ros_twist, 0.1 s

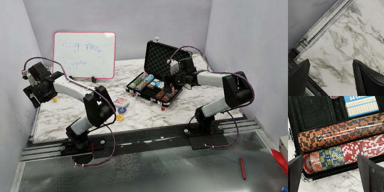R 261 -183 106, 70 45 -55, 55 -83 2, 75. L 167 478 169, 52 54 -66, 71 -70 -1, 61. Camera -797 143 928, 77 -13 -63, -17 -99 0

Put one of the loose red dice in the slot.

right_twist: {linear: {x: -0.065, y: 0.023, z: -0.004}, angular: {x: -0.04, y: 0.12, z: -0.59}}
right_gripper: {position: 0.076}
left_twist: {linear: {x: 0.000, y: 0.000, z: 0.000}, angular: {x: 0.00, y: 0.00, z: 0.00}}
left_gripper: {position: 0.062}
